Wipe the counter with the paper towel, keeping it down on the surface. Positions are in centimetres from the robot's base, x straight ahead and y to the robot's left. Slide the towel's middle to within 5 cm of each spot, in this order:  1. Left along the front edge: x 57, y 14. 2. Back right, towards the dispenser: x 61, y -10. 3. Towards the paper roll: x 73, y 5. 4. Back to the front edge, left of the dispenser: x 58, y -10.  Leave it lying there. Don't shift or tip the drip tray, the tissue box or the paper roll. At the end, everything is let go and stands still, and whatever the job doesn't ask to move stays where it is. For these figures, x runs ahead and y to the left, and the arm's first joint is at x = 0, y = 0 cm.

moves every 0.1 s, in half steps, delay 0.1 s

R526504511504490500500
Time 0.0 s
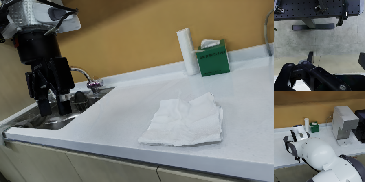C519 R447530328487595472418506557084e426425238

R554508522506482500500
R579514533509474499494
R596516540511470500494
R603516545511468500491
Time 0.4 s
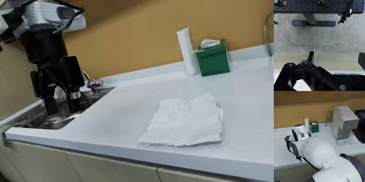C519 R454532330490596475413504549077e428425240

R606516548511468500495
R601516548511468500500
R601518548509468499495
R601518548510466498500
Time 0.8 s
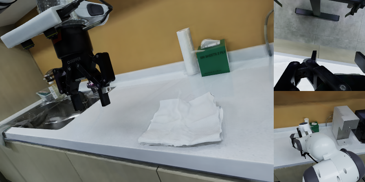C519 R469535336493598480406500534070e433424246

R599518548510466498500
R601522548512466498500
R602524547512466498500
R602524547512468498500
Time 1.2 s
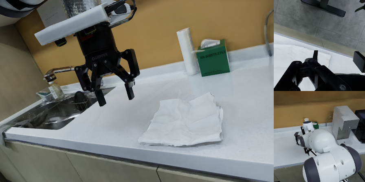C519 R480539341496599485402499520068e437425251

R602528547510468498493
R602532547510466498493
R598534545510466498495
R598540545510466498500
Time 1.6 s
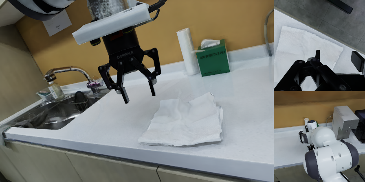C519 R492543346498599490400498504061e442426258

R596544544510466498500
R591544542510468498500
R571534534507476499500
R559532529507480499500
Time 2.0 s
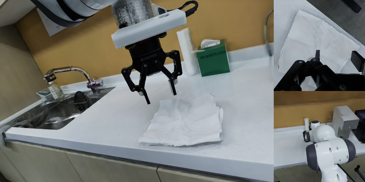C519 R503550351499600494401499490061e447429264

R548528526507482499500
R542526524507484499500
R538524522506486500500
R535520521506488500500
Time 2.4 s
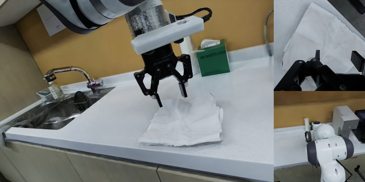C519 R508554353500600496402500482061e451430268

R531516519506490500500
R527514518506492500500
R525512517506492500500
R525512519506492502500
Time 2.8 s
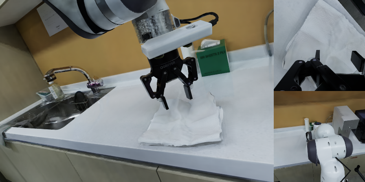C519 R511557354501600498403500477061e453432270

R523510518506494502500
R519506517506496502500
R517504516
R514500512
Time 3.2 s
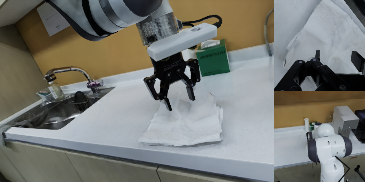C519 R512559354500600498403500475061e454432271

R512498512
R512496512
R511496511
R511498511
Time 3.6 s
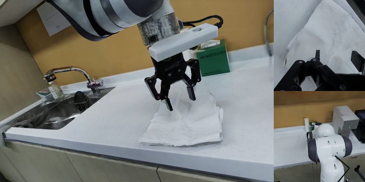C519 R513558355500600499403500475061e454433271

R508500508
R503502503
hold
hold
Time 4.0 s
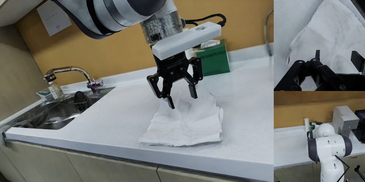C519 R513559356500600500403500475061e455433272

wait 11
R493522501
R486550503
R482576506
R479594504
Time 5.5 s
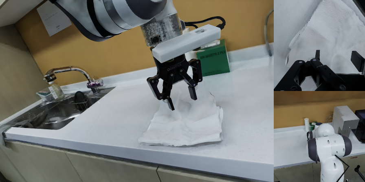C519 R512562357500600501403500474061e456434274

R484594502
R491586501
R496572500
R498562499
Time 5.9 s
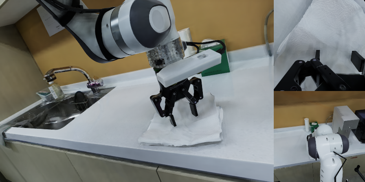C519 R511575357499600500404499473061e459437278

R473544513
R448536526
R423538540
R402540548
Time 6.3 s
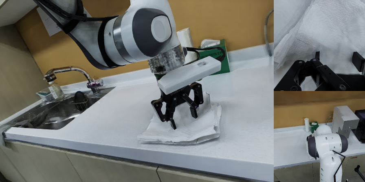C519 R509576359500600502403500474061e459438280

R391544550
R385548548
R389550543494502500500
R388550540494502500500
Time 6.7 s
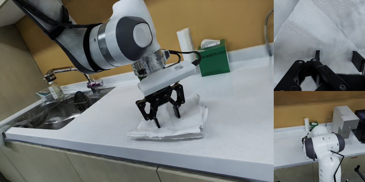C519 R495576368500600503403501474061e455438282

R390552541494500500500
R395552539493500501500
R400554537491500501500
R413554533491500501500
